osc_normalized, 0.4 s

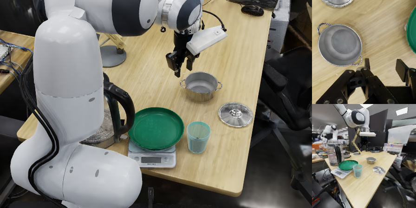R 548 -216 161, 3 0 -100, -69 73 -2, 51. Camera -407 -173 918, 72 4 -69, 5 -100 0

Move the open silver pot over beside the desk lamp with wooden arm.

[-0.003, -0.110, -0.171, -0.006, 0.033, 0.090, -0.15]
